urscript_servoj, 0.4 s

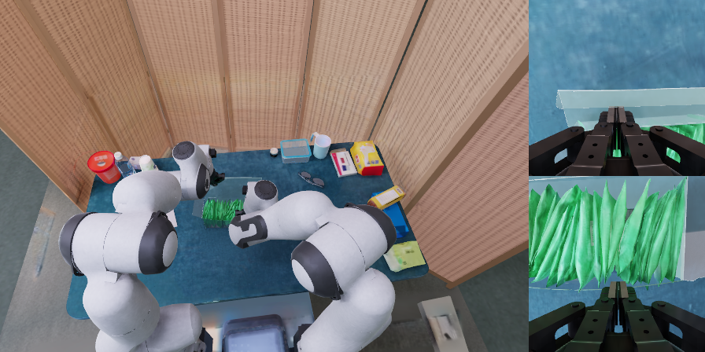R joints 29 6 3 -148 13 169 -27, 435 11 114, 19 18 -96, 3 -98 -18, 1. L joints 13 7 -22 -136 -10 158 -44, 564 150 178, 26 -15 -95, -3 -99 14, 1. Camera -126 -22 1228, 57 -2 -82, -2 -100 2
servoj([0.5095, 0.1087, 0.0483, -2.5825, 0.2279, 2.9498, -0.4692]) # right
rq_move(251) # right
servoj([0.2233, 0.1168, -0.3822, -2.3705, -0.1705, 2.7624, -0.7752]) # left
rq_move(251) # left

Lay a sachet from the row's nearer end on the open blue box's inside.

servoj([0.5099, 0.1181, 0.0493, -2.5857, 0.2291, 2.9496, -0.4697]) # right
rq_move(255) # right
servoj([0.2542, 0.0557, -0.3777, -2.3763, -0.2308, 2.5106, -0.7223]) # left
rq_move(255) # left
